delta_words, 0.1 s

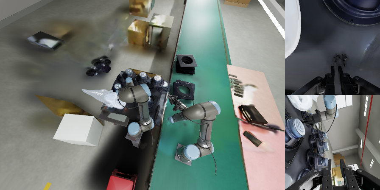R 306 1055 673, -68 0 74, 18 -97 16, 23. L -144 1280 836, 1 100 0, 19 0 98, 11. Camera 1304, 1 84 55, 100 -1 0

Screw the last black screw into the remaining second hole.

R right 0 tipaway 0 open 1 L down 8 near 1 tipaway 0 open 1
